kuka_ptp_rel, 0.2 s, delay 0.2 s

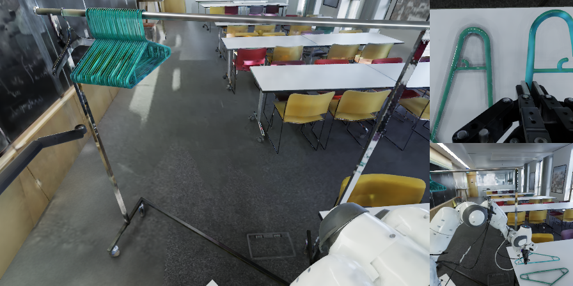R joints -17 34 1 -108 2 146 21, 627 -181 72, 6 0 -100, 64 77 4, 8. Camera -117 -14 994, 55 58 -60, 72 -69 -1

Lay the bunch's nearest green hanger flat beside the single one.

PTP_REL {A1 -0.06, A2 1.16, A3 0.04, A4 0.26, A5 0.32, A6 0.97, A7 -0.52}
GRIP(0.0)
